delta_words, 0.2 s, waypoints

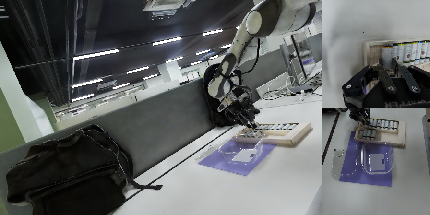R 414 330 903, 23 92 -32, 41 -39 -82, 22. Camera 362, -2 5 100, 93 37 0

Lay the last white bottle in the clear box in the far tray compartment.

R left 4 down 7 away 2 tipnear 1 ccw 1 tipleft 2 open 13
